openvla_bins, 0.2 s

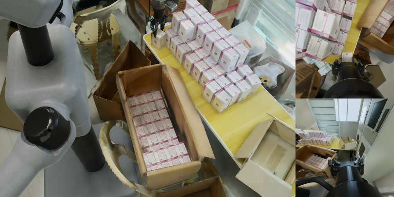R 87 333 792, 67 -10 74, 58 69 -43, 88. L 56 -347 1432, 0 52 86, -68 63 -38, 49. Camera 1131, 0 -52 -86

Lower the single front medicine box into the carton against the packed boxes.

128 128 128 128 128 128 255 127 125 121 128 128 128 119
